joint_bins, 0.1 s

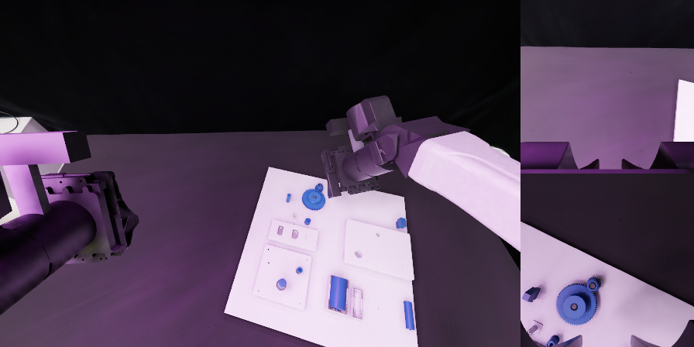R joints 12 120 100 -49 1 4, 443 -158 78, 36 7 -93, 13 -99 -2, 53. L joints -1 72 72 -42 -1 0, 335 248 232, 74 0 -67, 0 -100 0, 25. Camera 208 49 547, 54 -3 -84, -5 -100 0

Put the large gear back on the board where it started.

131 131 131 130 128 126 182 128 128 128 128 128 128 85
